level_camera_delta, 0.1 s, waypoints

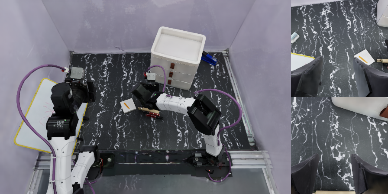R 19 890 548, 10 51 85, 99 -6 -8, 54. L -257 652 427, 13 31 94, 99 1 -14, 54. Camera 975, -1 87 50, 100 1 0

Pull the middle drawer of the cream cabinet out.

R555474525517514502499 L500500500500499500499
